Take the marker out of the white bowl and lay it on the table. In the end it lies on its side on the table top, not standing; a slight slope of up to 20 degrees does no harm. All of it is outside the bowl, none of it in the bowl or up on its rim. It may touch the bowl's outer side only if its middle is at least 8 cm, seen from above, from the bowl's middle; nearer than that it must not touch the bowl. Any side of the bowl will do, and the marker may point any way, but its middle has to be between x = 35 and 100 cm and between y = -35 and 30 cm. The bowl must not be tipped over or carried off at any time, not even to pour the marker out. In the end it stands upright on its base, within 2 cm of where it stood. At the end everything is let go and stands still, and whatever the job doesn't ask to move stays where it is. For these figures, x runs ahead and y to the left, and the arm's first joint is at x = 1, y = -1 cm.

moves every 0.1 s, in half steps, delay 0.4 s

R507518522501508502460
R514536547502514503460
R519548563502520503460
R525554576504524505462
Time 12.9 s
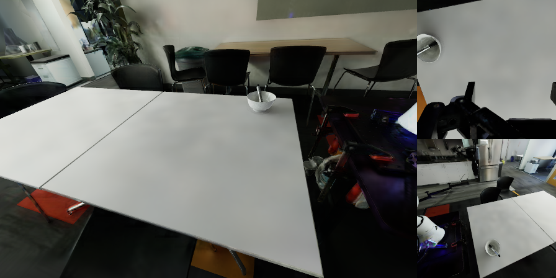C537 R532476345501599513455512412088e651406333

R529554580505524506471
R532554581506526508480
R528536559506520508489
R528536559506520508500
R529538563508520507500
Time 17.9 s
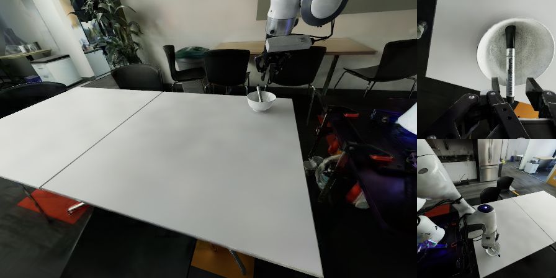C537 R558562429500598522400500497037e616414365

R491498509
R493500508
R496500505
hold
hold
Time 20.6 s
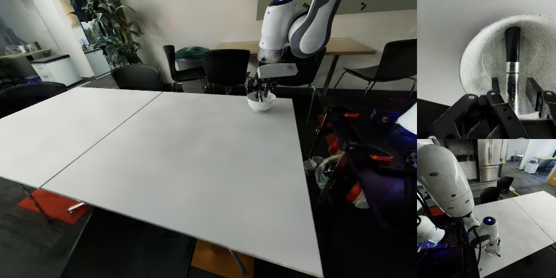C537 R555583434500597523400501496037e599428376

hold
hold
R500500500500500503462
R500500500501500502462
R500500500500500500465
R502500499500500500474
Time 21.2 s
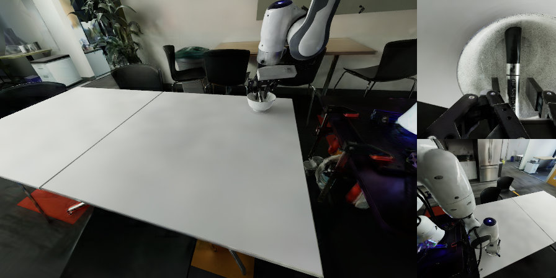C537 R555585434500597523400501496037e598430377

R500500497500500500484
R500500497500500500485
R500500497500500500485
R498472497497500500485
R495442496
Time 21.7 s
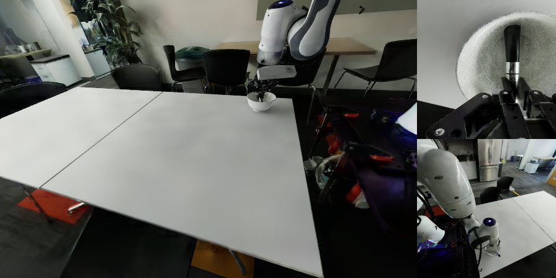C537 R555585435499597523400500496015e598429377

R474416492483500500490
R474414492480500497490
R457396489468498496490
R443416487463498497490
R423440479459496498490
R411464476459496498490
R433486480467496499490
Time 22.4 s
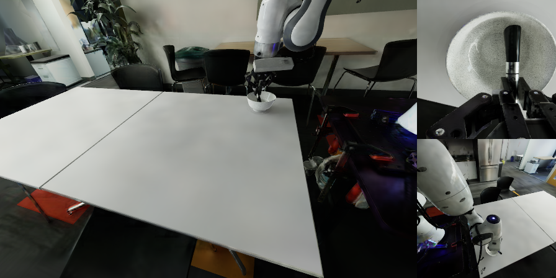C537 R550577433499598517400500498015e604426378

R429514480466496500490
R427534482464498502490
R414544481458498501490
R429536488467498502490
R430544489465498503490
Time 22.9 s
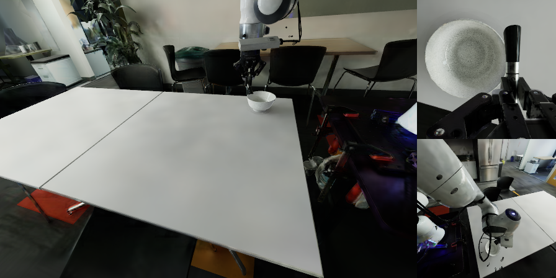C537 R538567431501600499400501497015e609425381

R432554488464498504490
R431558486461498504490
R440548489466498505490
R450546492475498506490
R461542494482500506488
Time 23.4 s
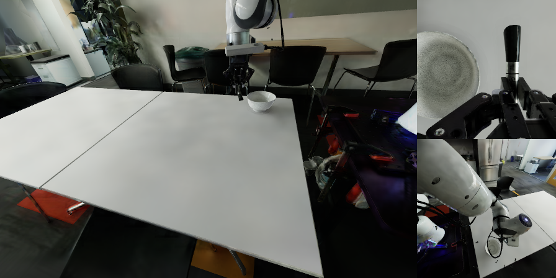C537 R528575428503598483400503497015e603436389

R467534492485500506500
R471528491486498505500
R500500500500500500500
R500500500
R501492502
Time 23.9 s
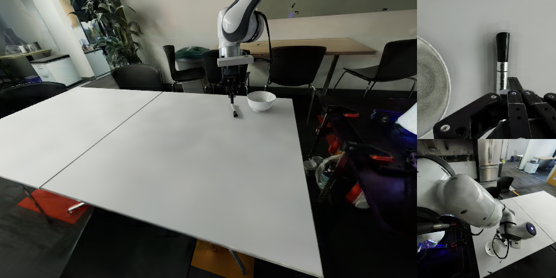C537 R521586427503596471400503497000e598448396

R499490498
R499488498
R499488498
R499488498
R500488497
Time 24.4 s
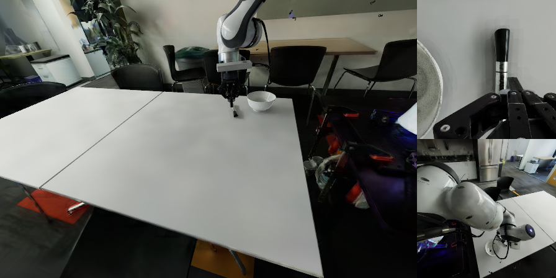C537 R521590427504596471400503497000e596452397

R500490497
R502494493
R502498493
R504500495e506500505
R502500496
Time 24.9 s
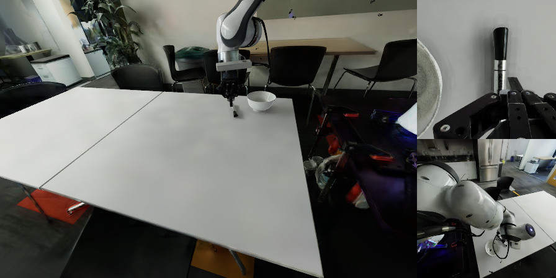C537 R520589428504596472400503497000e596451397

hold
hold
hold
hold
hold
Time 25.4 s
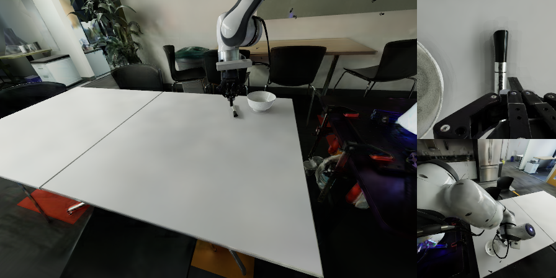C537 R520589427504596471400503497000e596451396

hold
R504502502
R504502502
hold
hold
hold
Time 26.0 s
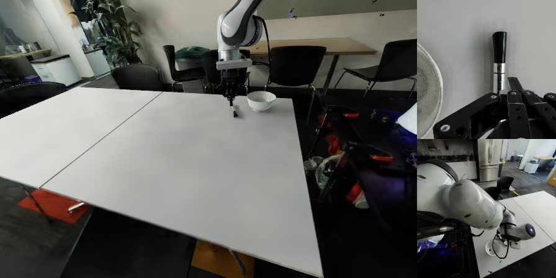C537 R520588427503596471400502498000e597450397

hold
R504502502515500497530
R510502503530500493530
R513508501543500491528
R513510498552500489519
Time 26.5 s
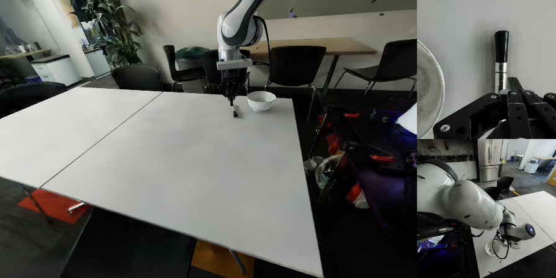C537 R521588427503596471400503497000e597450397

R512510496540500493510
R509508499526500496500
R509508506514500499500
R510510517510500500500
R509512519508500501500
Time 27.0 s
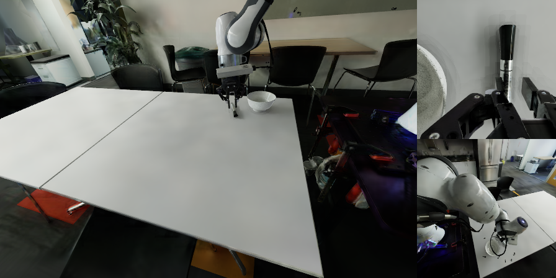C537 R522591427508599489400508498029e594448392

R505516514508500501500
R499514508506500501500
R496510505
R492508506
R493508508
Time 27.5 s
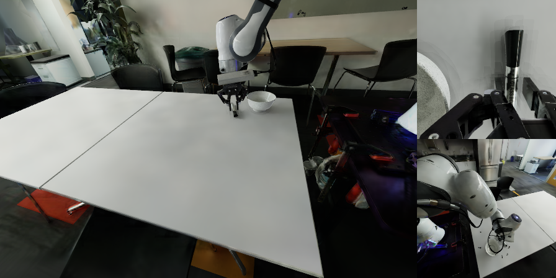C537 R524594427510599497400510499030e591446388

R493508508
R493508508
R492508506
R494506505
R495504504
R495502504
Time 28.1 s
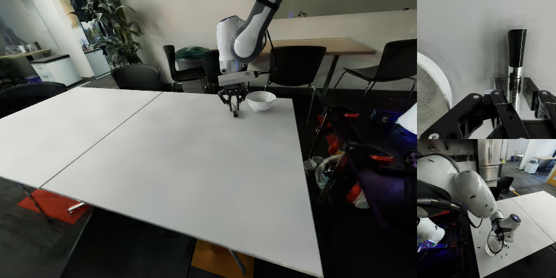C537 R524594427510600498400510499030e590446388

R495500504
R497500502
hold
hold
hold
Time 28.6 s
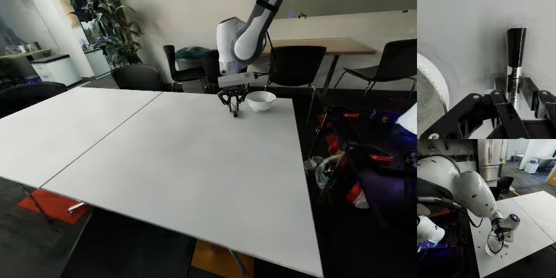C537 R524595427509600499400509499030e589447387

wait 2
R499500498500500500470
R499500498500500500470
R499500498500500500472
R500500500500500500482
R500500500500500500485
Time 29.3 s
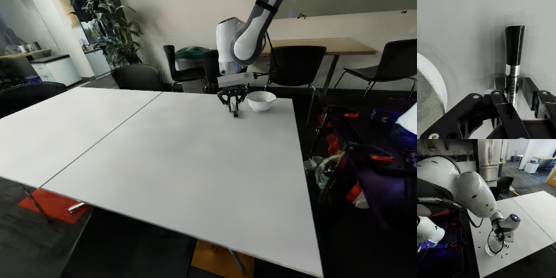C537 R523595428509600499400509499029e589447387

R500500500500500500485
R497472500498500501485
R494442499
R483426497499500506490
R476414495499498506490
R470438490498498507490
R469466488496498508490
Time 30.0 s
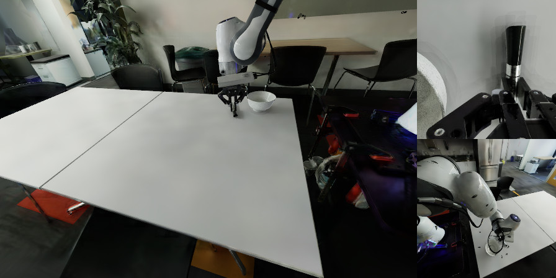C537 R523595428509600500400509499015e589447387

R477502489496498508490
R484524492495498506490
R486534495498496507490
R486534498498496507490
R488530501496496505490
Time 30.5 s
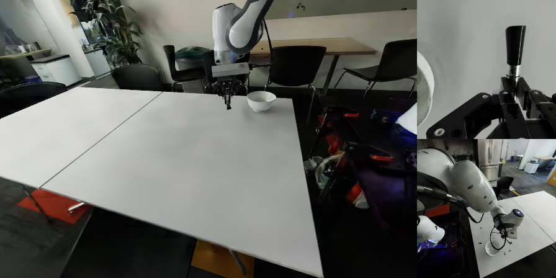C537 R516585428504600501400504500015e590443385

R491524501
R492520503
R492518503
R494518502
R494518502
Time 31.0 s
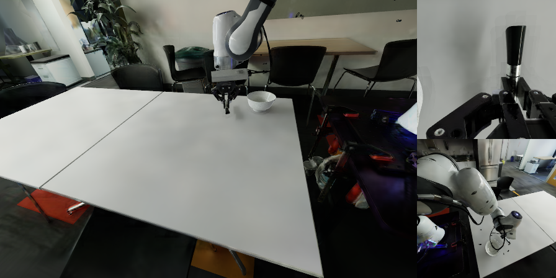C537 R514591427502600500400502500015e589446386

R495512504
R495506504
R495502504
R496500505
R498498504
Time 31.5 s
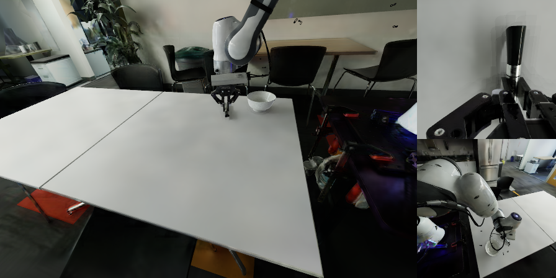C537 R514594427502600499400502501015e588449387

hold
hold
hold
hold
hold
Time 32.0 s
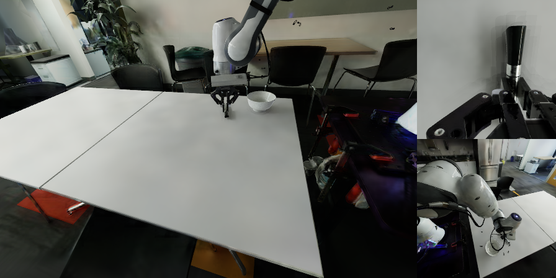C537 R513595427501600499400501499015e588450388

hold
hold
hold
hold
hold
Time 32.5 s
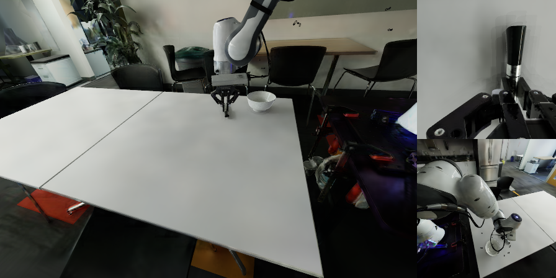C537 R513595428500600499400500499015e588450388

hold
R502500499502502499540
R502500499502502499540
R502498499502502499540
R502498499502502499540
R502480499502502499540
R502460499502502499540
R502416499502500499538
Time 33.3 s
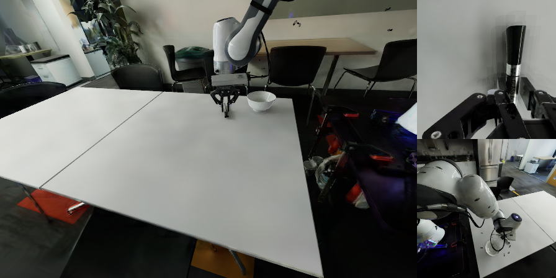C537 R513595428500600499400500499023e588450388

R503374498502500499529
R510344493499502498521
R519328489498502497512
R525372487496502495500
R529420486496500495500
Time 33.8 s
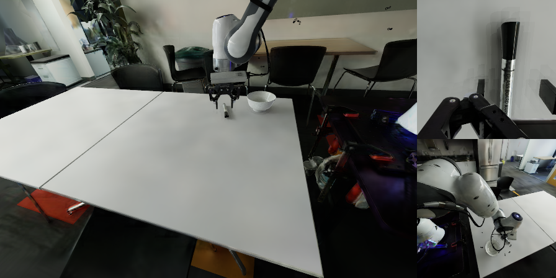C537 R512591429499600500400499498071e589447387

R528466484496498495500
R525492484494498495500
R519500486495498496500
R515496489495498496500
R510492493
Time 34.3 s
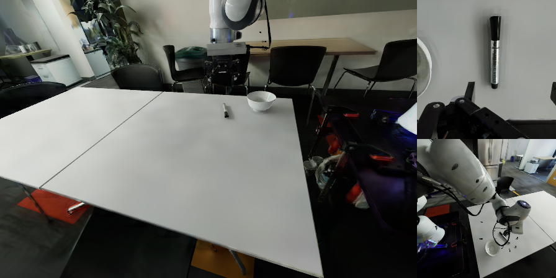C537 R510568430498600502400498500088e596435382

R506490495
R503490498
R502492499
R502496499
hold
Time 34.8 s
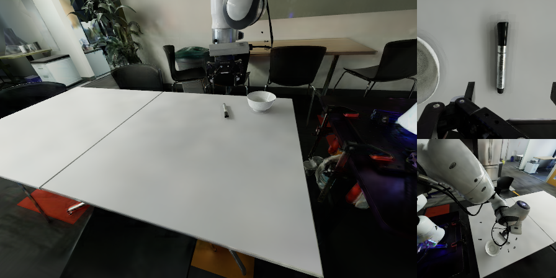C537 R513569428500600499400500499088e597434382

hold
hold
hold
hold
hold
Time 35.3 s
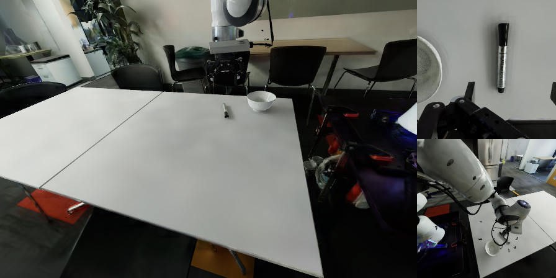C537 R513567428501600499400501499088e597433381

hold
hold
hold
hold
hold
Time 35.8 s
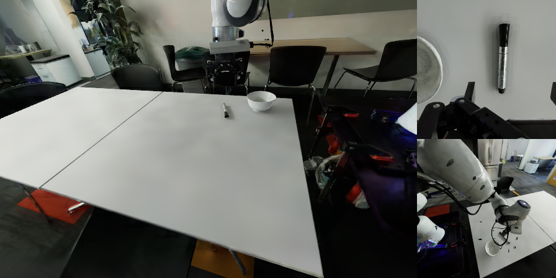C537 R514567427501600499400501499088e597433381

hold
hold
hold
hold
hold
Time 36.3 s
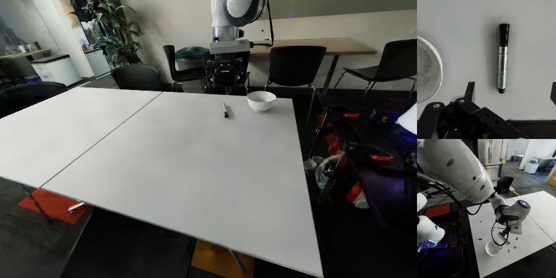C537 R514567427501600499400501499088e597433381

done
